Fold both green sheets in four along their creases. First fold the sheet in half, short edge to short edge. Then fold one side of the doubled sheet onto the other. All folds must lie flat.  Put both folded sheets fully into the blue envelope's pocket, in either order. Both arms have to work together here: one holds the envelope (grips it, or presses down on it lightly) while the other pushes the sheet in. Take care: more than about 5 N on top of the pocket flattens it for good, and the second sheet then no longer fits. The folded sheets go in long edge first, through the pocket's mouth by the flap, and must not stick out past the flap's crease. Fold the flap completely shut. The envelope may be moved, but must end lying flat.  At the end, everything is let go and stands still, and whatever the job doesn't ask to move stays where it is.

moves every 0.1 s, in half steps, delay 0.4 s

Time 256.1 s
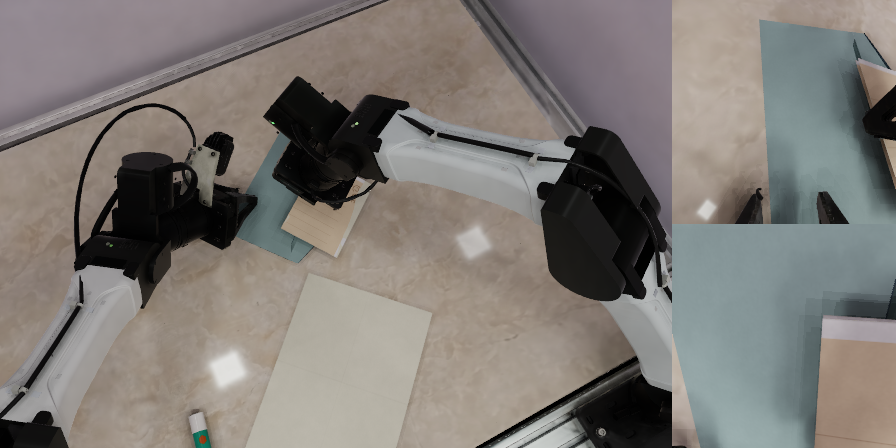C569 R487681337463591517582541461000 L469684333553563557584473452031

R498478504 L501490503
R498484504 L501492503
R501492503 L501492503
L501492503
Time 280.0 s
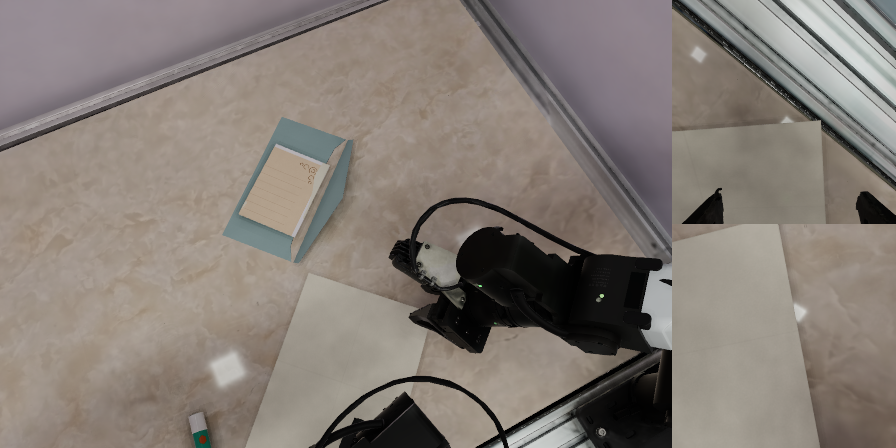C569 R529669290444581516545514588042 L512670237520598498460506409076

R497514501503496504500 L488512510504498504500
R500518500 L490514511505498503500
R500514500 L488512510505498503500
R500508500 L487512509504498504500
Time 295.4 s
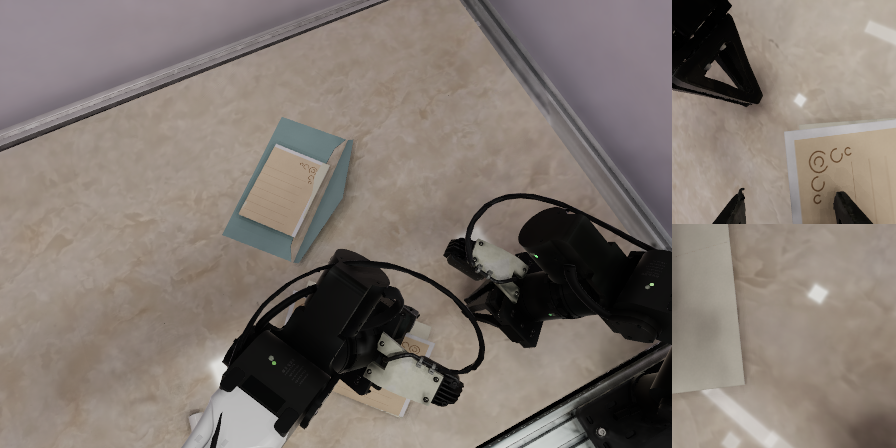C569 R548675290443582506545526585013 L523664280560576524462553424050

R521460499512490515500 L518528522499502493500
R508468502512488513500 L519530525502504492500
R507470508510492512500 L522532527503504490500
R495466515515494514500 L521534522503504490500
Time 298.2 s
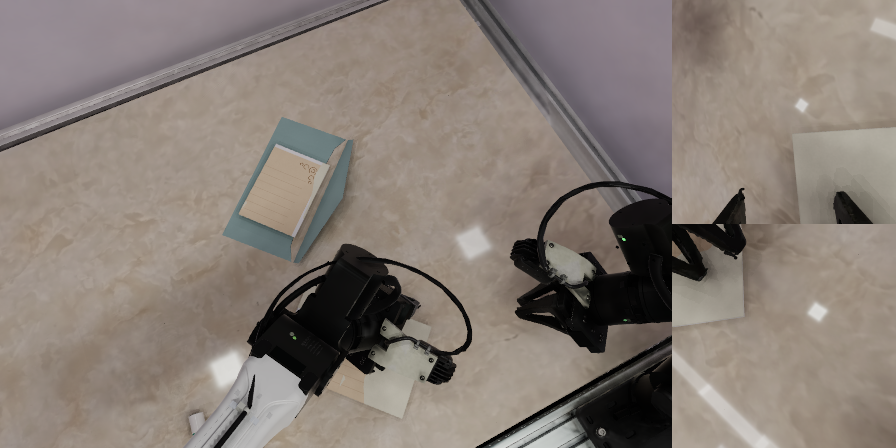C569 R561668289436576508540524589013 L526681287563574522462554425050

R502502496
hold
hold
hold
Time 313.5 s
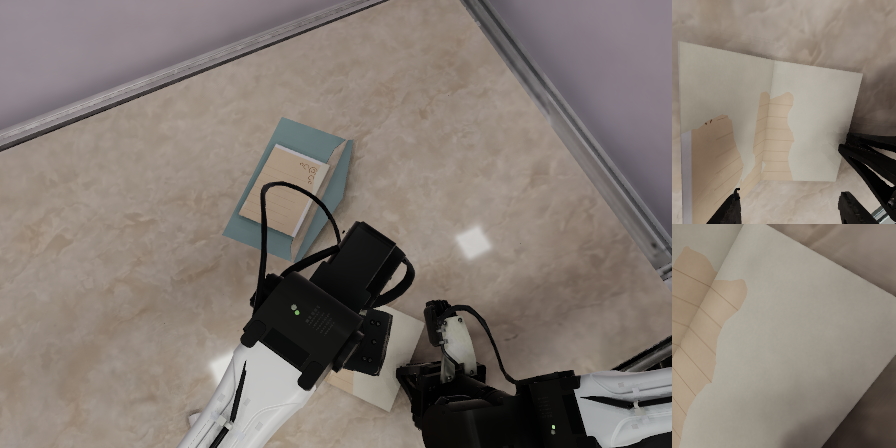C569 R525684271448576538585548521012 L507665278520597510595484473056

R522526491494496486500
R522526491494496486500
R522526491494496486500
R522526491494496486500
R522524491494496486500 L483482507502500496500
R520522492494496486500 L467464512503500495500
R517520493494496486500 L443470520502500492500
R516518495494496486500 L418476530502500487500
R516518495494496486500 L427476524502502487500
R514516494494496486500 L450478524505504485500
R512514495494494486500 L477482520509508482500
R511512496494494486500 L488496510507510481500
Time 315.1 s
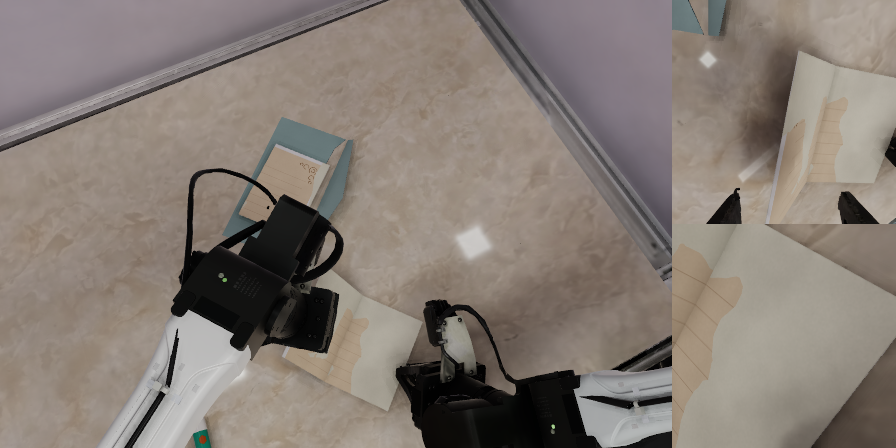C569 R525684271448576538585548521012 L493668283522597507595480478056

R511510496496496489500 L562478493512502454500
R511510496496496489500 L570450490516498450495
R511510496496498489500 L569424497520494447495
R511510496496498489500 L576410496526492453500
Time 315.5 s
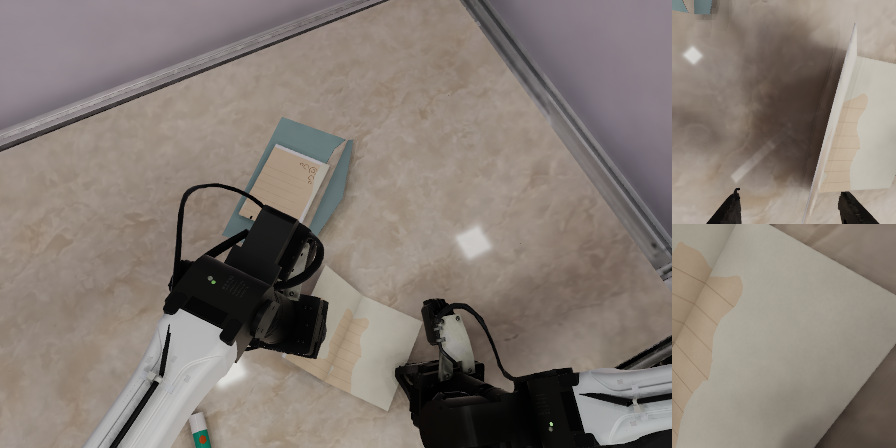C569 R525684271448577537586547521012 L492676282529596503594472478056

R509508496496498489500 L582408492529490456500
R508508497496498489500 L587422488531490466500
R508508497496498489500 L589436482532490471500
R508508497496498489500 L581452487533488479500
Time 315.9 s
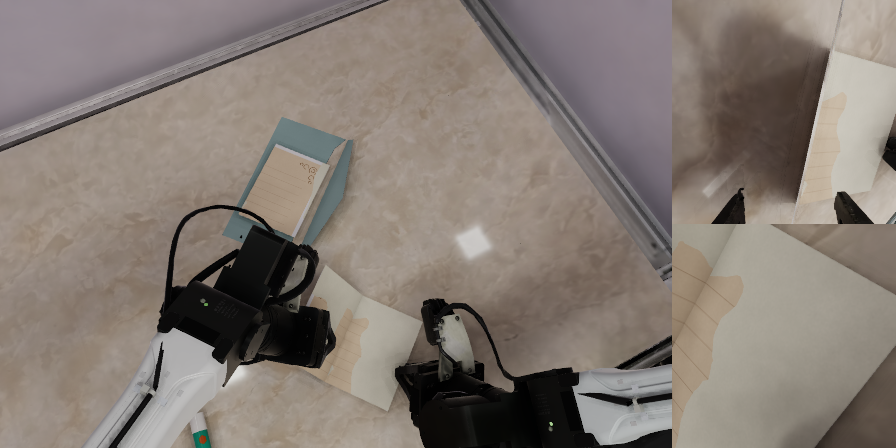C569 R525684271448577537586547521012 L496677279544590506589458481051

R508508497496498489500 L569462492534484481500
R508508497496498489500 L564466497528486485500
R508508497496498491500 L565468499524488488500
R521482493497498492500 L554466505520492488500
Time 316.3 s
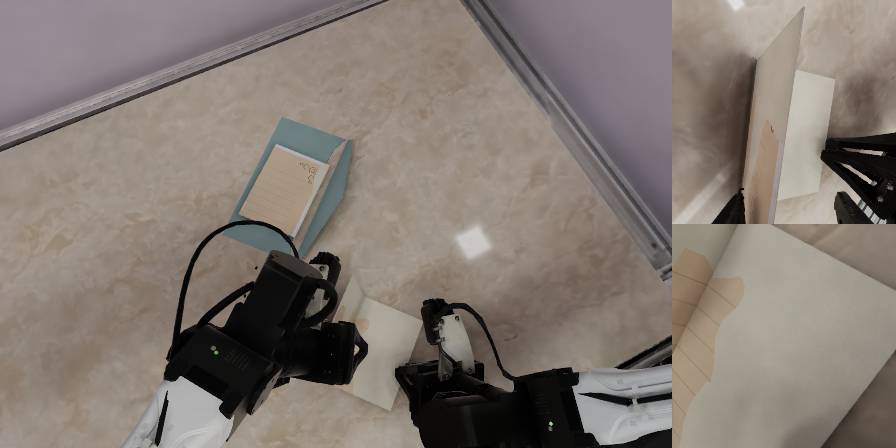C569 R525684271449577537586547521012 L507671276554583516584449480051

R536456487498498495500 L540472505516496490500
R533452488 L521478506511496492500
R542440483 L514484507510498494500
R545440478503502508500 L513488506510498494500
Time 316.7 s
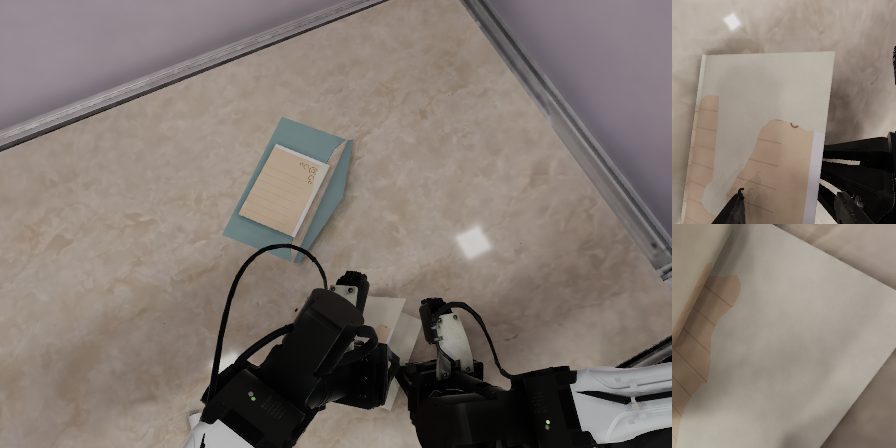C569 R525684271450579536587545520012 L517671272555579525583448480051

R550440476502502510500 L514490503509500496500
R543450486504506511500 L515490501507500495500
R544466497506510510500 L514494498506500496500
R539478502507510508500 L514496498506500496500
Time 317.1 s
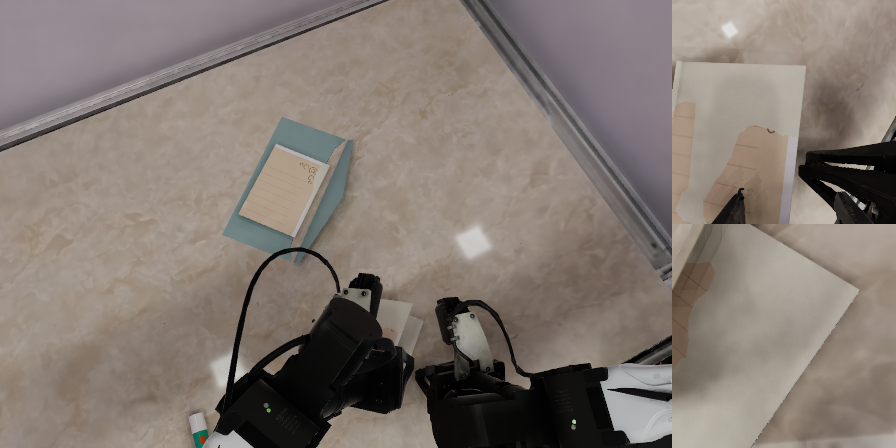C569 R532680269455583533589539522012 L520670272556578528583448480051

R535480502509510509500 L514498498506500496500
R524474505507510513500 L515498501507502495500
R517474506508510515500 L513500500507502495500
R513478509508510515500 L513502500506502496500
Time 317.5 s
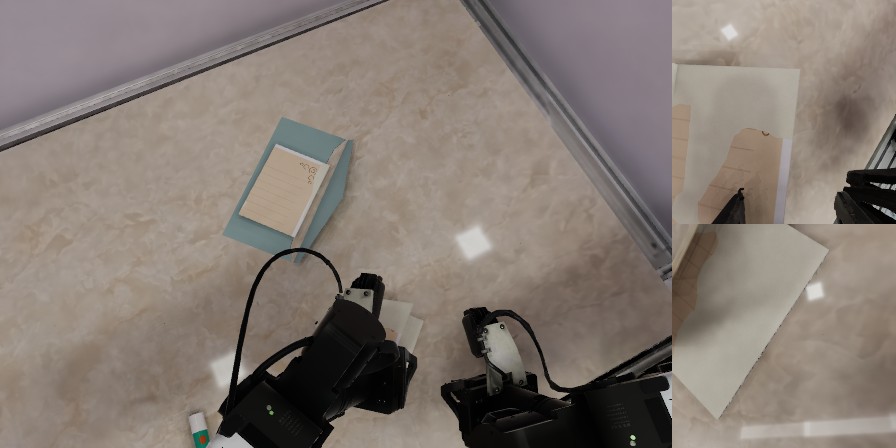C569 R539674264455584530589540523012 L521670272556577529583447480051

R509480509508508515500 L512504499504502496500
R504476509508508515500 L510506498
R500472509508508515500 L510504498
R498470508508508515500 L508502497
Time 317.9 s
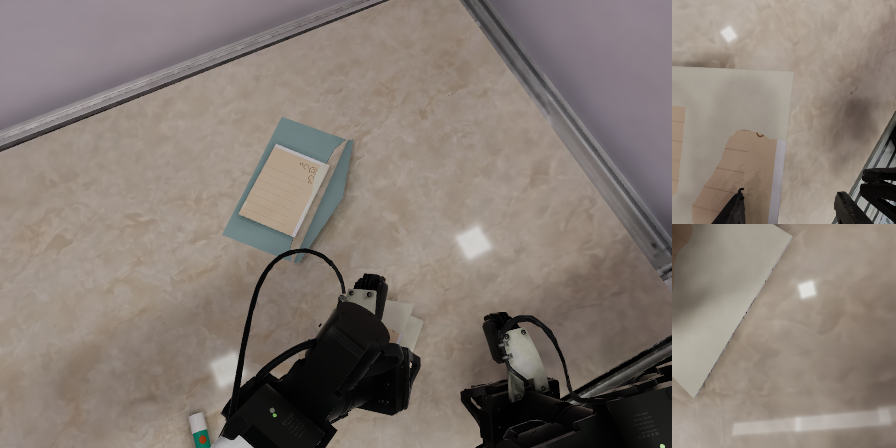C569 R544673262456585530590539522012 L522669272557577530582447479051

R491472509507508517500 L508502497
R487472509507506517500 L506504496
R480472508506506519500 L504506496
R479472507505506521500 L502504496
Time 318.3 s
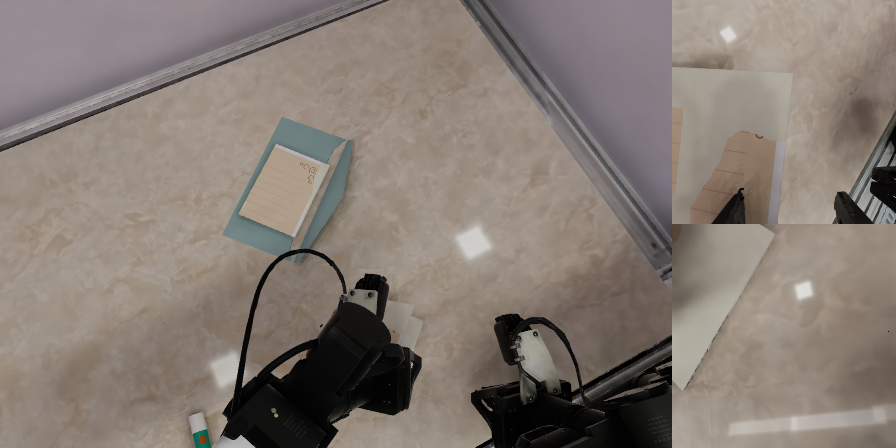C569 R547673262457585531590538522012 L522670272557576530582447479051

R477472506505506521500
R477472506505506521500
R477474506504506518500
R480480504504504515500
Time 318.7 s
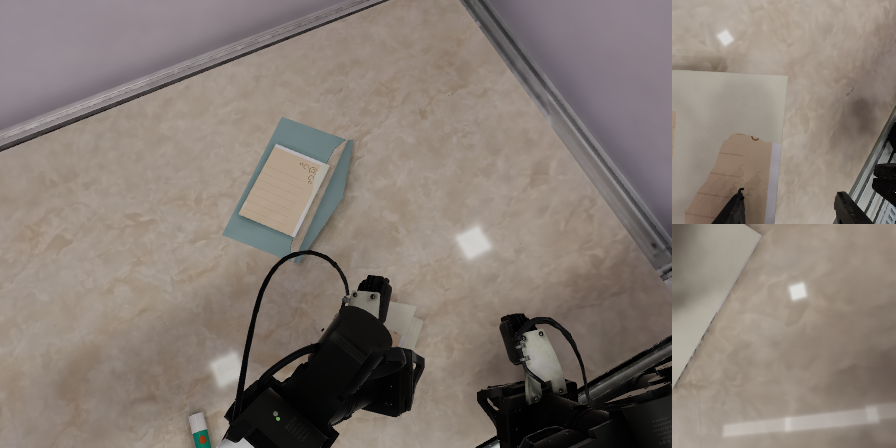C569 R549673262459585532591536522012 L523670272558575531581446478051

R483486503503504513500
R487490500500502509500
R492494498
hold
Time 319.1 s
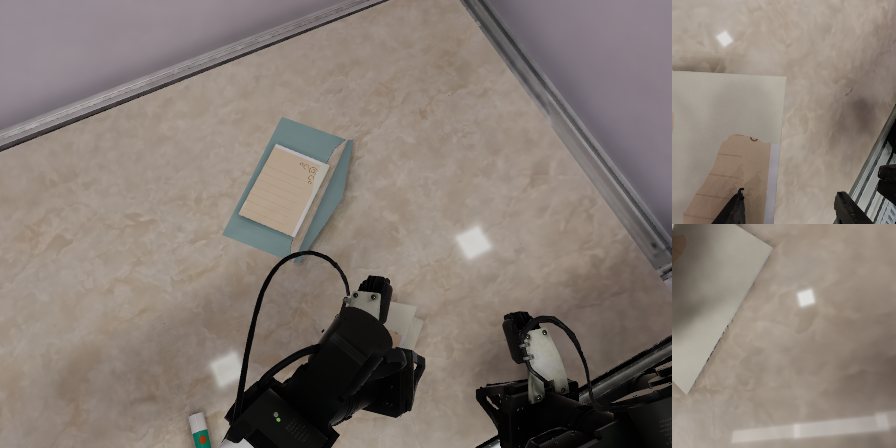C569 R548671263455583534589540521012 L523670272558575531581446478051

hold
hold
hold
L484474505
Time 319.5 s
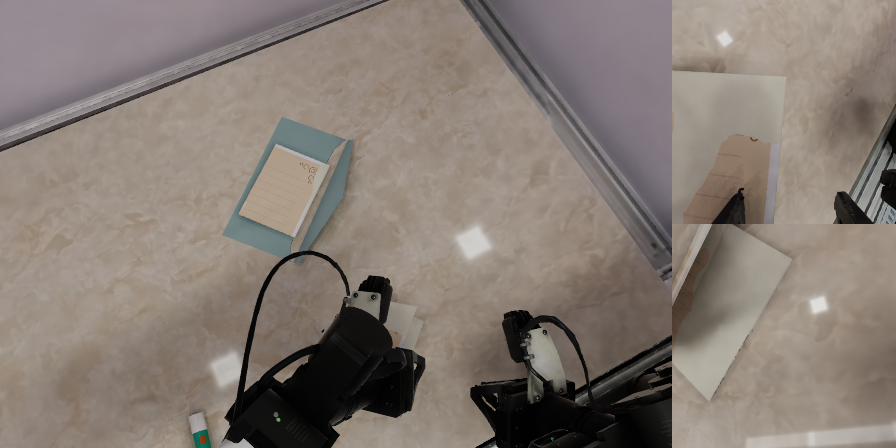C569 R546669263452580535588544520012 L523670272558575531581446478051

L470450510
L459426515
L451398522
L444388514513500506500
L443392498521502515500
R491500504492506512500 L442412473526504524492
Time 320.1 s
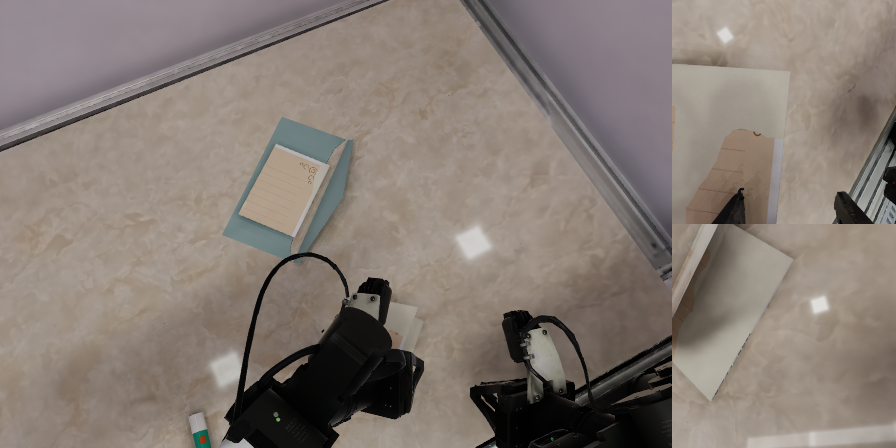C569 R546669263452580535587544520012 L522671271558577529582447479051

R481500511486512524500 L436438463526502533492
R470500514478518536508 L430464451523502539491
R470508519476522539508 L431474450521502542500
R467510517473522540512 L429474453522502540493
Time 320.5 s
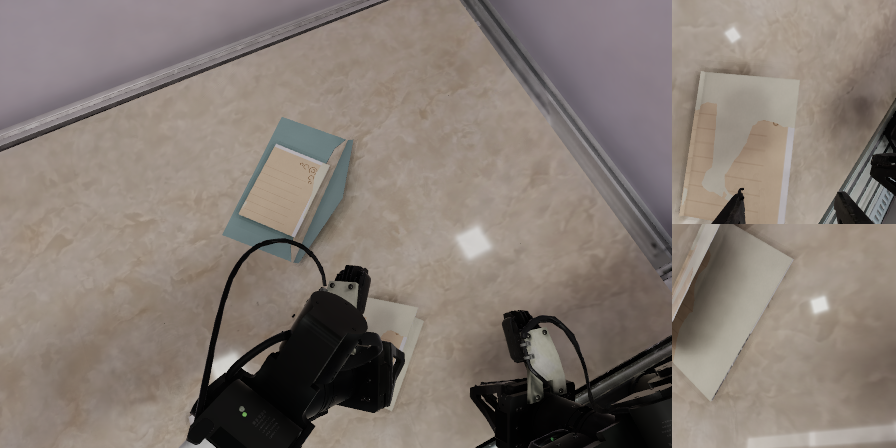C569 R546669263451580535587544520012 L515661273555577531584449478050

R461508514471522544507 L427468459524500541500
R461504512471520544510 L429464462525500539493
R462500510474518543507 L436466468522500536500
R466498505477514537500 L442470473520500532500
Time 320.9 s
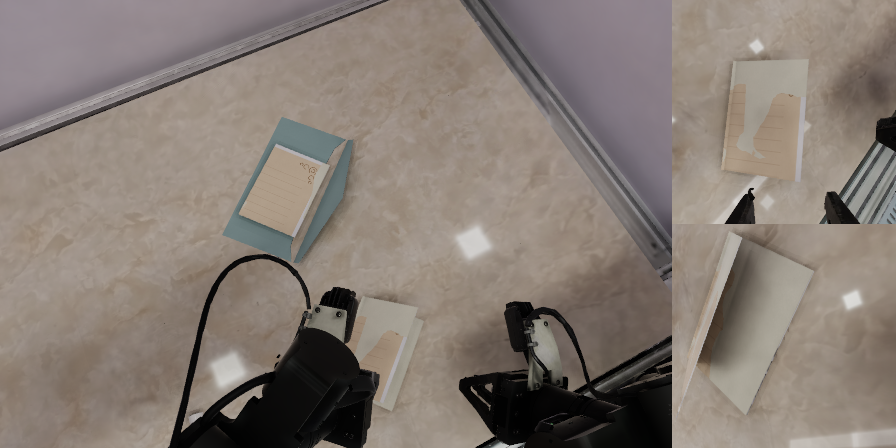C569 R542668266442574533581558509020 L508656265544582538589464473039

R474498503484510528500 L454478484514498525500
R479500503486508524506 L457482487513498522500
R483504503487506518506 L462482487511498519500
R488510505487506516500 L463482484511500519500
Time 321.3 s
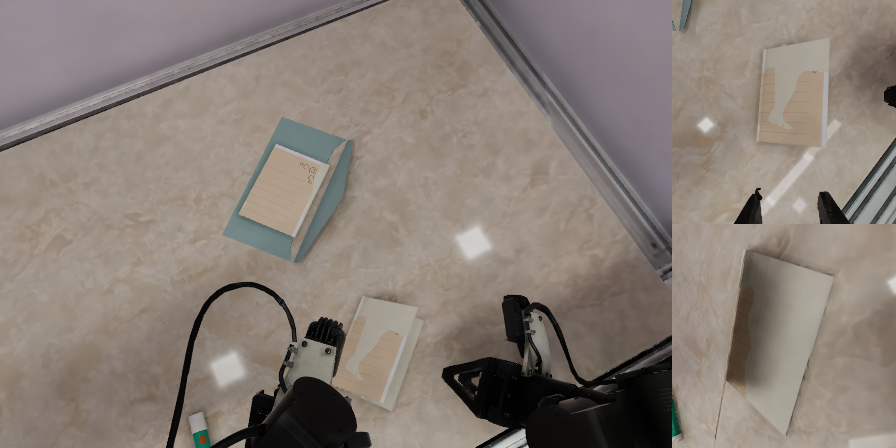C569 R538669268433566532569572494032 L501653259532583545593480469032

R490510506488506514500 L465478485512500517500
R492510503488506514500 L469476486512500515500
R491510504489506512500 L468478488512500517500
R494510504491506513500 L468478488510498516500
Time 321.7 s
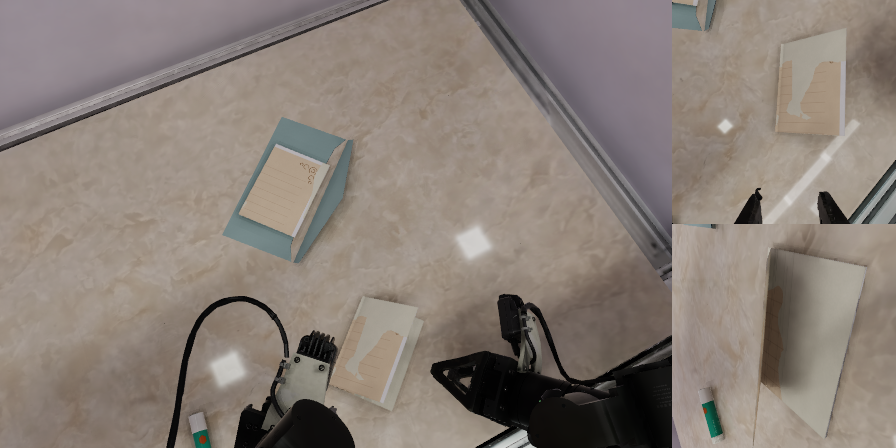C569 R535667269427560532559579487038 L497653257525584548594489469032

R496510504493504510500 L472480493509498513500
R501510503495502506500 L476484495506498510500
R501508503 L479484496505500507500
R503510504 L481486497505500507500
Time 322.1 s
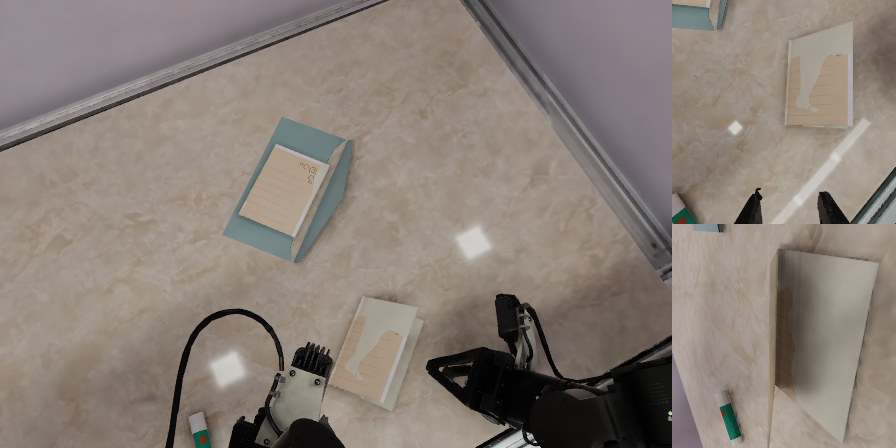C569 R533667269424557532554582482038 L495652255522584550595495468032

R504512502 L481486497505500507500
R504512502 L483484498505500507500
R503510499 L485484499504498504500
R501504498 L491488500
